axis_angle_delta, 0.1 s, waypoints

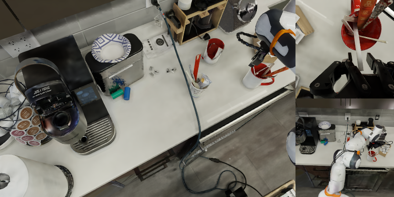R 624 -333 140, 2 7 -100, -55 84 5, 39. Camera 334 342 902, 39 -19 -90, -43 -90 0

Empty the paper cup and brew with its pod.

position: 0.0 0.2 0.0; rotation: 0.69 0.72 0.01 0.3
